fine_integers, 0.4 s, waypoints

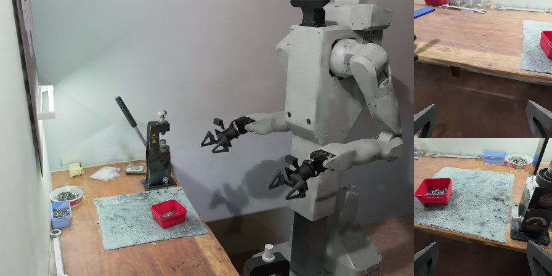R 450 -238 194, 94 2 -34, 1 -100 -1, 89. L 445 238 175, 92 -1 -38, -1 -100 2, 89. Base. Head 0 29. Camera 1407 1252 886, -50 -79 -34, -84 54 0
45015,-23801,19376,-25514,-48,-17989,8930,44549,23797,17543,25953,45,17384,8906,0,0,0,0,5044

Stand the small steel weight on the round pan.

45014,-23802,19369,-25508,-52,-17991,8921,44556,23797,17551,25936,48,17411,8906,1460,1355,160,0,5044
